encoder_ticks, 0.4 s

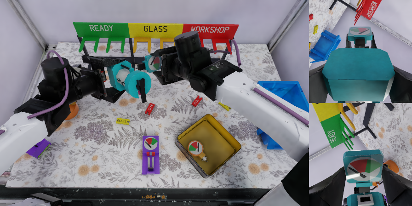R joints 32 103 87 -20 5 101, 437 0 238, 73 36 -58, -56 -15 -81, 56. L joints -15 78 51 6 25 -105, 376 106 256, 71 -62 -33, 49 11 86, 82. Camera 14 7 708, 50 0 -87, 1 -100 1
2415,3217,3037,1820,2110,3193,56,1877,2936,2630,2112,2337,858,82

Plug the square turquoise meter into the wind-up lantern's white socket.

2413,3222,3046,1827,2094,3181,16,1877,2936,2630,2112,2337,858,41
